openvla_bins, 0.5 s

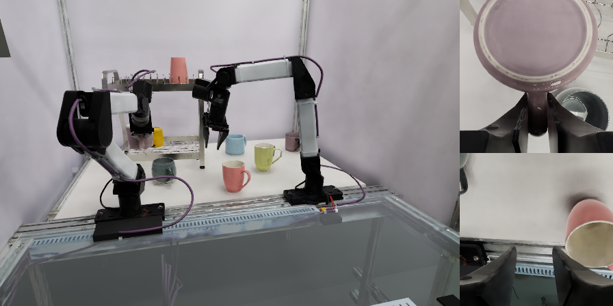R -64 -31 1039, -22 80 55, 97 11 21, 39. L -336 -66 1080, -30 20 93, 94 -9 33, 16. Camera 469, 0 -95 -31

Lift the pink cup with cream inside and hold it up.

127 131 126 121 134 119 114 120 133 130 133 124 139 0
